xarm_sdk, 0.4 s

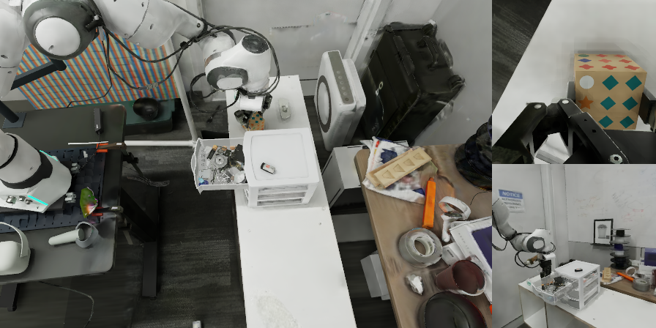R 656 211 344, 0 1 -100, 83 56 1, 59. Camera 593 -421 1263, 3 45 -89, 100 -6 0
arm.set_servo_cartesian([656.0, 211.2, 343.9, 179.7, -0.1, 124.0])
arm.set_gripper_position(566)

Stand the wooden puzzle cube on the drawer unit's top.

arm.set_servo_cartesian([655.7, 205.6, 465.0, 180.0, -0.1, 140.0])
arm.set_gripper_position(185)
